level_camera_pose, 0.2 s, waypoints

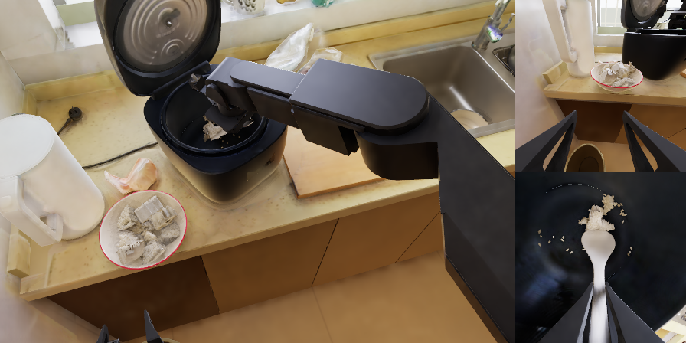R -46 622 540, 4 98 21, 59 -20 78, 16. L -227 682 139, -33 23 91, 94 1 34, 68. Camera 773, 0 83 56, 100 0 0
R489656385504598521559480578016 L443670285467523591594501534068

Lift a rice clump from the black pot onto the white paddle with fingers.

R488656385504597523562480576000
